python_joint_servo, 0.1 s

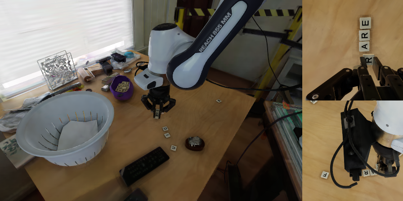R joints 1 30 -3 -122 2 154 -97, 572 -16 38, 2 0 -100, -100 -9 -2, 17. Camera 478 464 516, 19 -75 -64, -97 -26 2
arm.servo_j([0.024, 0.526, -0.052, -2.138, 0.032, 2.691, -1.701])
arm.gripper.move(0.017)

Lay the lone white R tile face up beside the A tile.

arm.servo_j([0.019, 0.553, -0.042, -2.099, 0.026, 2.653, -1.733])
arm.gripper.move(0.000)
